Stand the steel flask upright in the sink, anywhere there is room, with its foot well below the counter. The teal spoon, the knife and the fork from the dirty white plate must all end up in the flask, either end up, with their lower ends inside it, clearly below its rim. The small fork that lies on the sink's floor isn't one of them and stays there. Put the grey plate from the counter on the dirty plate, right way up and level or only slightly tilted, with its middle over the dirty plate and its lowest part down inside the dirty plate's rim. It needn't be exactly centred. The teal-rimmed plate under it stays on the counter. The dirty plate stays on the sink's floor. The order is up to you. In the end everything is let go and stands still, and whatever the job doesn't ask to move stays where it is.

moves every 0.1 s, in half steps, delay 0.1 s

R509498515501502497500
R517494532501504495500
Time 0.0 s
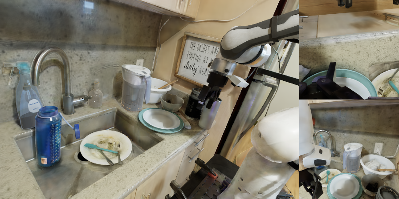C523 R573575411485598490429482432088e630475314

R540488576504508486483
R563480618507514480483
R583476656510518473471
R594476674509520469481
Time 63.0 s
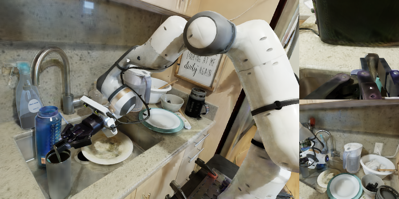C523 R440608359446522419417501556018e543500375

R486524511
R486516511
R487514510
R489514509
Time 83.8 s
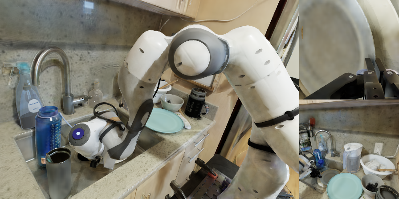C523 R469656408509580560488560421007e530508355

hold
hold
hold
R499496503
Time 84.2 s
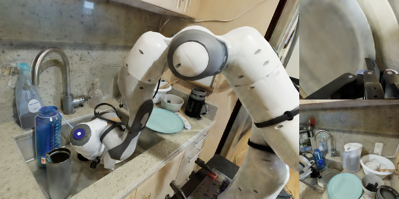C523 R469656408509580559489560421007e530509355

R499496503
R499496503
R501496502
R501496502
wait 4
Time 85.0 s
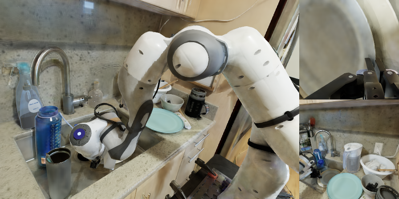C523 R469656408508580559489560421007e530509355

hold
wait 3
R501498502500502500514
R501498502500502500512
R500498500500502500512
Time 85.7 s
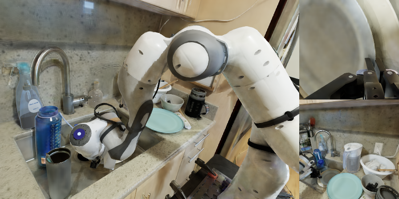C523 R469656408508580559489560421016e530509354

hold
hold
hold
hold
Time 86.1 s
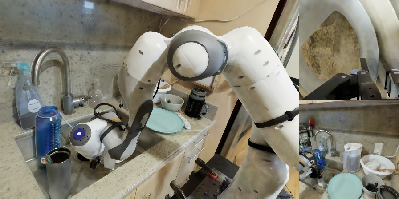C523 R469656408508580559489560421019e530509354

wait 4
R502496499
R501494497
R501488495
R500482493497500499500
R499468491496500500509
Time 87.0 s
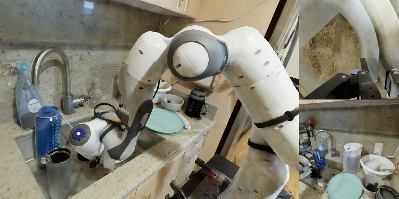C523 R469656408509580559488560421019e530508354

R501456490495498499509
R507432496490498499518
R513412502486498499510
R521396524469498502516
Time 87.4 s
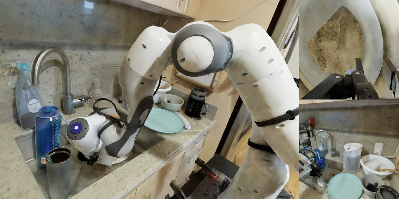C523 R467650408508581558487559420034e532505355

R528386544454498504507
R530388559442496509510
R528394567437494512500
R524420553449492512500
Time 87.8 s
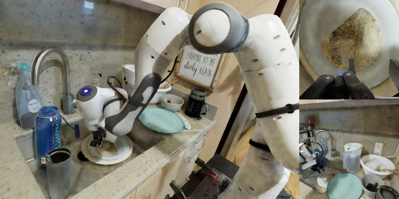C523 R469633417509593536484537409050e544494365

R517444532462492511500
R508476502479492508500
R501496483489494504500
R500504477495494503500
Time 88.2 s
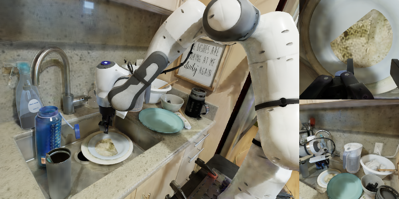C523 R471626423504597522484522404050e553489373

R500504481497496502500
R503502489
R504500495
R503498498
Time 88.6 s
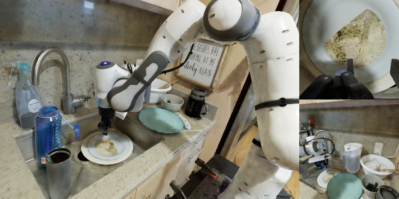C523 R471626421504598521485521403050e553489373

hold
hold
hold
hold
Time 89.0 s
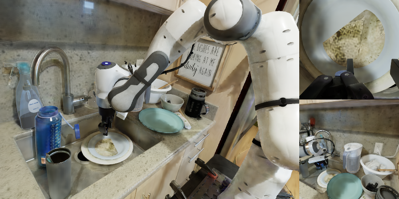C523 R471626420503598521486521403050e554489373

hold
hold
hold
hold
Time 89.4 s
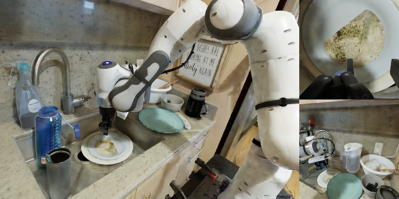C523 R471626420503598521486521403050e554488373

hold
hold
hold
hold
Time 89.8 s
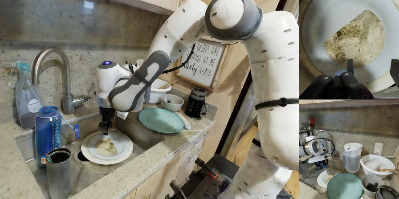C523 R471626420503598521486521403050e554488373

hold
hold
hold
hold
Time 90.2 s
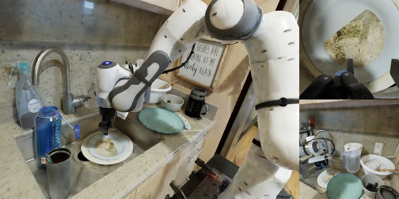C523 R471626420503598521486521403050e554488373

hold
hold
hold
hold
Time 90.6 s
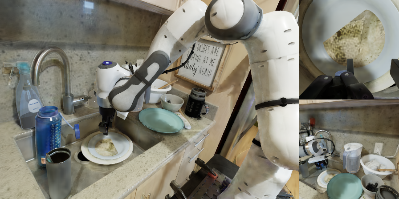C523 R471626420503598521486521403050e554488373

done
